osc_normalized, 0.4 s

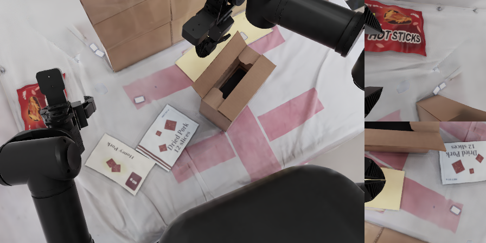R 489 -200 152, -11 24 -96, 91 42 0, 0. L 504 191 164, 59 2 -81, -15 -98 -13, 79. Camera 152 29 976, 21 -10 -97, -44 -90 0

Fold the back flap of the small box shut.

[-0.148, -0.070, 0.009, 0.003, -0.006, -0.001, 1.00, 0.000, 0.000, 0.000, 0.000, 0.000, 0.000, -0.67]
